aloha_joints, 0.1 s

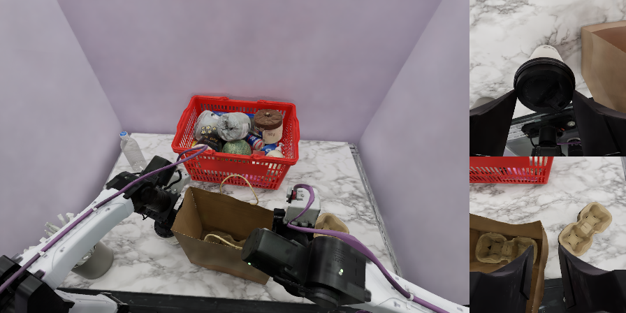R joints 70 70 82 -80 57 62, 191 -143 295, 86 -9 -51, -8 -100 3, 36. L joints -22 83 72 -60 0 0, 264 200 150, 29 -11 -95, -37 -93 0, 77. Camera -42 -24 833, 64 3 -76, 5 -100 1
[-0.383, 1.448, 1.250, -1.050, 0.000, -0.005, 0.89, 1.230, 1.216, 1.435, -1.392, 0.998, 1.074, 0.42]

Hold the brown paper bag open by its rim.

[-0.383, 1.448, 1.250, -1.050, 0.000, -0.005, 0.86, 1.234, 1.214, 1.440, -1.387, 0.998, 1.085, 0.41]
